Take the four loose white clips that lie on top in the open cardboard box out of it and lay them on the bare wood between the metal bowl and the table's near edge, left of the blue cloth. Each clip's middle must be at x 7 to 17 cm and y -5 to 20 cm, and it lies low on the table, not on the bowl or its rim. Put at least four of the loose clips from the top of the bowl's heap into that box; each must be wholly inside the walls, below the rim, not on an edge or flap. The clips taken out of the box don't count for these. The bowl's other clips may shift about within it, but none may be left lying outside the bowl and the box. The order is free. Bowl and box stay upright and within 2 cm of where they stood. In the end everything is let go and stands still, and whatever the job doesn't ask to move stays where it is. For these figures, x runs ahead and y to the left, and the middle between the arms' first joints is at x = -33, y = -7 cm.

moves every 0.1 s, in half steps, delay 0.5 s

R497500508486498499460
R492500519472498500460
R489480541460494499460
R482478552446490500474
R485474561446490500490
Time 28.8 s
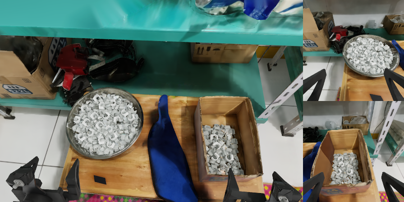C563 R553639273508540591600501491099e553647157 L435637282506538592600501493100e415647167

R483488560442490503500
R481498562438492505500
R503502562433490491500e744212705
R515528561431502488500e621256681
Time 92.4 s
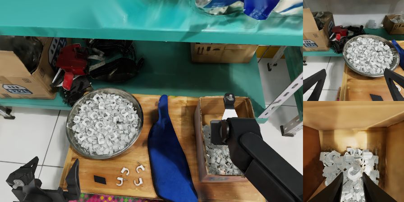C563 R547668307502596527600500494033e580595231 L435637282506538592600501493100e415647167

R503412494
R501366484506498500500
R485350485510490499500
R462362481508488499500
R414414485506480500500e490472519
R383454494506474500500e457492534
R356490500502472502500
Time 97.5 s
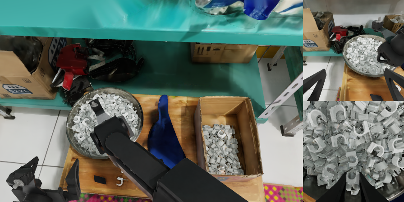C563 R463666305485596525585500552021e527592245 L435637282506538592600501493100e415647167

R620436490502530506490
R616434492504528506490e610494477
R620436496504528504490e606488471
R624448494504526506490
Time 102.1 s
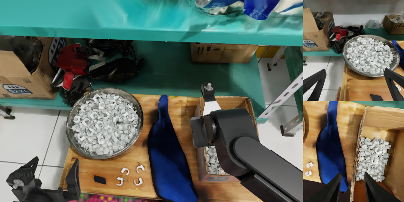C563 R518641298490596526598504521039e580587235 L435637282506538592600501493100e415647167

R383526514510452503500
R385528518512452503500
R387528519514454501500e393498519
R411536519514464499500e402500510
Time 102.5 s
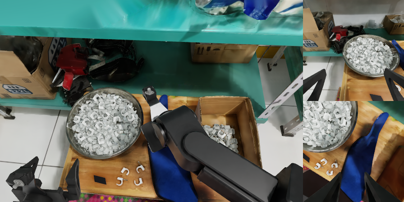C563 R494643299479595524586506550039e566588241 L435637282506538592600501493100e415647167

R427546516508474503500
R475556516506488498500
R509562513501502492500
R517550507
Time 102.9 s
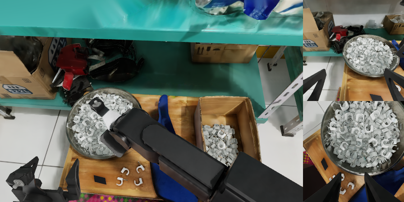C563 R466648300464591521559505580039e548588246 L435637282506538592600501493100e415647167

R516544501
R504522496
R502510496
R504508496
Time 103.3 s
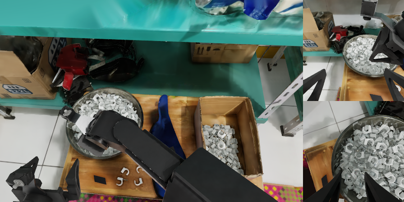C563 R451654302457588520544501590039e531588247 L435637282506538592600501493100e415647167

R504508498
R504508498
R504508498
R502504496
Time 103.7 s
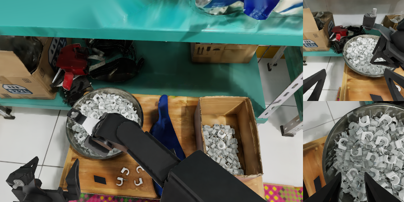C563 R453660303459589521546501589039e529590247 L435637282506538592600501493099e415647167

hold
hold
hold
hold
hold
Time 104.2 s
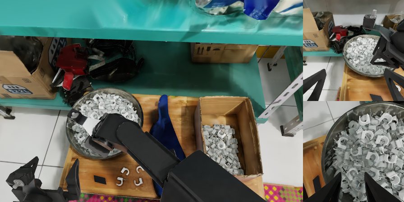C563 R453660303460589521545500589039e529590247 L435637282506538592600501493099e415647167

hold
R502508500
R502512498
R500516494
R500518494
R500516498
R500516500
R498512502
R498510500
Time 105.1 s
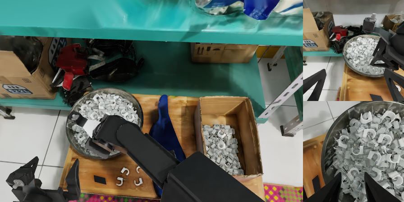C563 R453662302460589520545500589039e529590246 L435637282506538592600501493099e415647167

R498506502
hold
R500502500500500500468
R500504500500500500468
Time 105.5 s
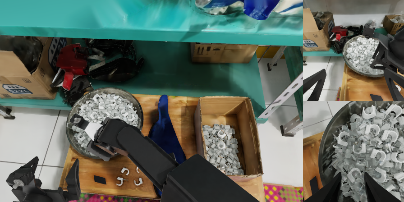C563 R454665301460589521545500589039e528592246 L435637282506538592600501493099e415647167

R502504502500500500481
R502504502500502500488
R502502502500502498488
R502504500500500498488
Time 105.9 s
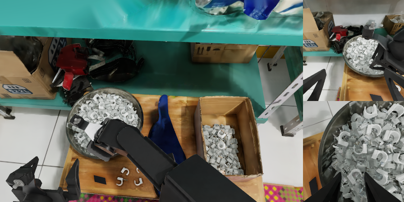C563 R453666301459589520544500590033e527592246 L435637282506538592600501493099e415647167

hold
hold
hold
R502502502
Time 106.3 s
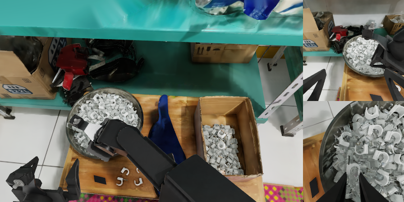C563 R453666301459589521544500590020e527592246 L435637282506538592600501493099e415647167

R502502502
hold
hold
hold
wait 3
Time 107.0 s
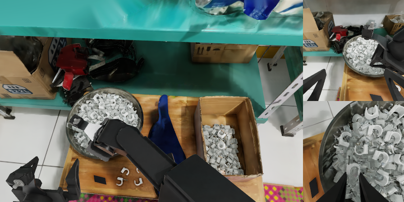C563 R453666301459589520544500590020e527592246 L435637282506538592600501493099e415647167

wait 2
R502502500500502500515
R502502500500502500515
R502502498500500500512
R500504494
R500502496
R502502498
R500502496
R500502498
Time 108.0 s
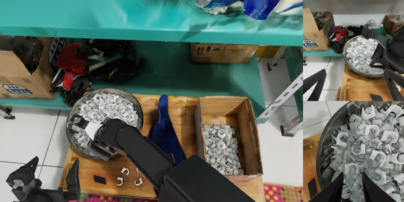C563 R453666302459589521545499589032e527592246 L435637282506538592600501493099e415647167

hold
R502504498
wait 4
R496500500500502502500
R490496501500502504500
R484498505503504508500
R479498510505506512500
R482500505503504508500
R488504503
R492502503
R496504502
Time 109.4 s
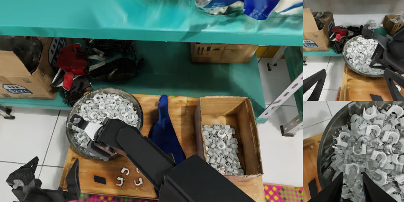C563 R452666302457588522546500589033e527592246 L435637282506538592600501493099e415647167

R496502502500504500474
R496502502500504500474
R500502504500502500486
R502502504500502500487
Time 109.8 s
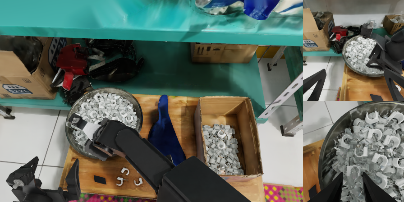C563 R450665303455586524546500589033e526593245 L435637282506538592600501493099e415647167

R504502506500502500487
R504502504500502500487
R504502504
R504502504
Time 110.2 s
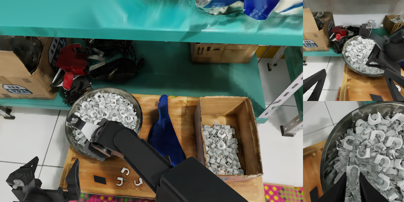C563 R449665302454586524547500588021e526593245 L435637282506538592600501493099e415647167

R502502504
R502502504
R504502504
R504502504
R502502504
R502502504
R504502504
R504502504
R502502504
R504502504
R504502504
R504502504500502500515
R502502504500502500515
R504502504500502500513
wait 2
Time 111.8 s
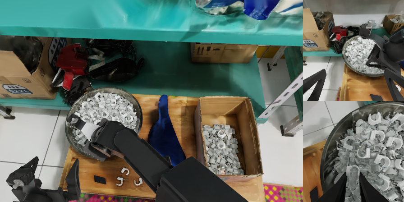C563 R449665302454586524547500588021e526593245 L435637282506538592600501493099e415647167

hold
hold
R502492500
R502482500
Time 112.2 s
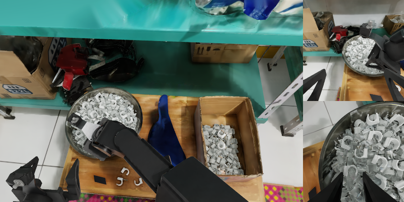C563 R450665303454585525547500588033e526593245 L435637282506538592600501493099e415647167

R490472501504500506500
R485464507509498511500
R483466509511496513500
R483470515511498511500
R493482515507500507500
R499488514504500504500
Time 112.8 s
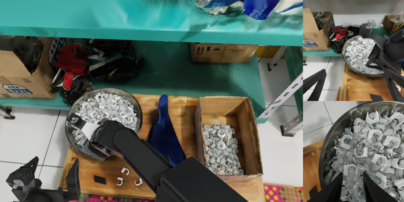C563 R450665302456586525548500588034e526593245 L435637282506538592600501493099e415647167

R499484516
R501480518
R502480520
R497478516
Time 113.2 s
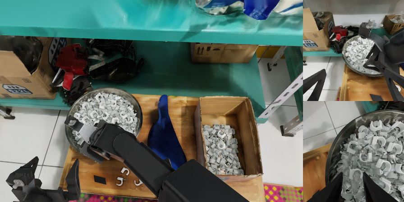C563 R447664302450582527546499589035e527594245 L435637282506538592600501493099e415647167

R499478518
R499478516
R499480516
R499484510
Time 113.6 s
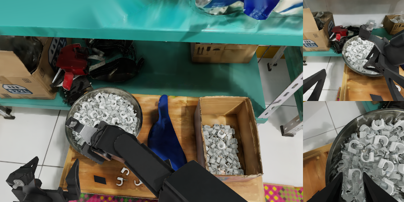C563 R447665301449582526546500589035e527595244 L435637282506538592600501493099e415647167

R499484512
R499486508
R498494504
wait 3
R496504496
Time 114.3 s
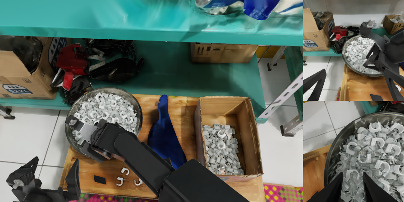C563 R447663303449581528546499589035e527594245 L435637282506538592600501493099e415647167

R494508495
R493514493
R493518493
R495516492
R495518490
R495516490
R495516488
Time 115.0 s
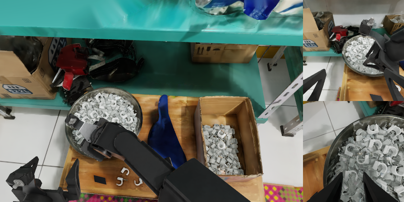C563 R447663303449581529546498589035e527594245 L435637282506538592600501493099e415647167

R493514489
R493514487
R493514487
R495514486
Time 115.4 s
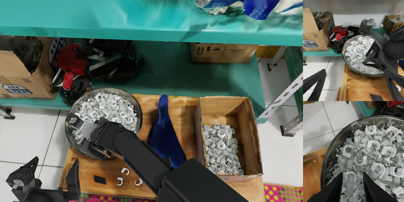C563 R447664304449581530547498588035e526594245 L435637282506538592600501493099e415647167

R495512488
R498506494
hold
hold
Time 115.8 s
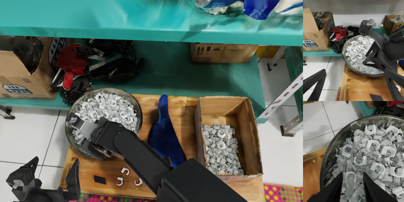C563 R447664304449581529547498588035e526594245 L435637282506538592600501493099e415647167

hold
R500502500500500500473
R500502500500500500473
R502502502500500500485
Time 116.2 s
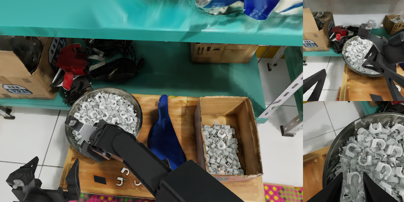C563 R446665303449581528546498589035e526594244 L435637282506538592600501493099e415647167

R502502502500500500487
R502502502500502500487
R502502502500502500487
R502500500
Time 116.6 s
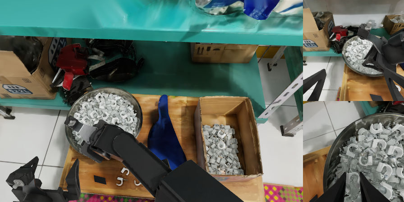C563 R446665303449581528546498589022e525594244 L435637282506538592600501493099e415647167

hold
hold
hold
R502488500
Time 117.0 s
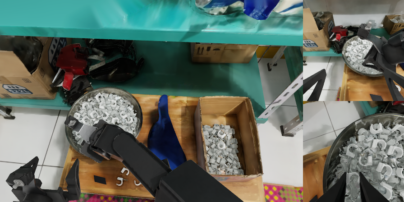C563 R446665303448581528546498589021e525594244 L435637282506538592600501493099e415647167

R502476500
R522448502496506500490
R539418509492512501490
R575412506484526503490
R601410504480540502490
R616424492478544502490
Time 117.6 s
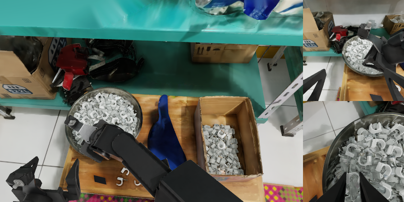C563 R446665303450582529547498588021e527594244 L435637282506538592600501493099e415647167

R615434486478546502490
R609438485480544502490e588514473
R609446481480544502490e580514469
R615456484484544501490
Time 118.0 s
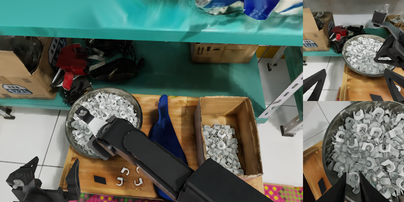C563 R459657302459587526563507578021e539594244 L435637282506538592600501493099e415647167

R623456488488540499490
R628460491492534499490
R628464491494530499490
R632472491496528496490
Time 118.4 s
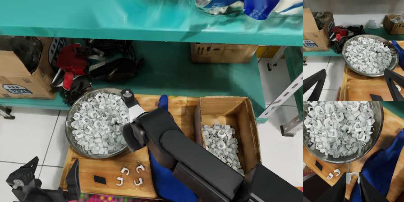C563 R485647300472593523587515547021e559595241 L435637282506538592600501493099e415647167

R632474491496524498490e585460461
R617496486496520498490e575468460
R612512493501518492490
R559552485502510498490
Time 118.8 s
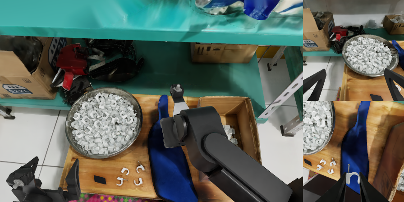C563 R511642298481596519597516517021e574594234 L435637282506538592600501493099e415647167

R522592476
R504602472
R505582484496504500490
R498552500
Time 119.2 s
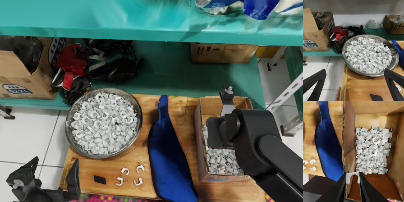C563 R536642295486598517599514499021e588591227 L435637282506538592600501493099e415647167

R490536505
R492526503
R496522500
R494512504
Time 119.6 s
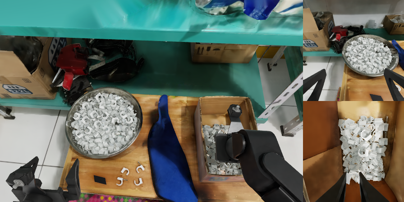C563 R542659290488598518599513496021e591598221 L435637282506538592600501493099e415647167

R494508504
R494502504
R494500504
R492496505500500500514
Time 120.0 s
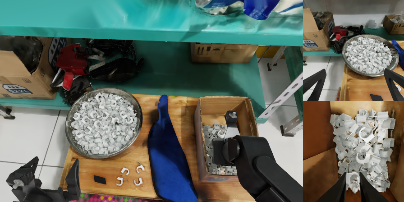C563 R542667290488598518599513495021e589601220 L435637282506538592600501493099e415647167

R492496505500500500512
R490494505500498502510
R492494505
R497494506
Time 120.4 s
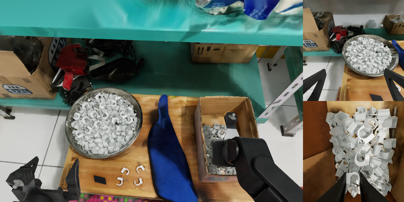C563 R542669290488598518599513495021e588602220 L435637282506538592600501493099e415647167

R496496504
hold
hold
hold
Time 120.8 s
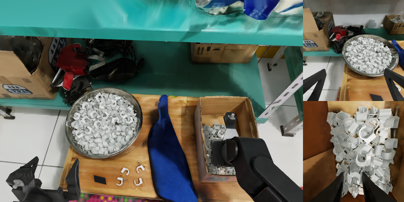C563 R542669290488598518599513495032e588602220 L435637282506538592600501493099e415647167

hold
R504480506
R507464507
R509420517
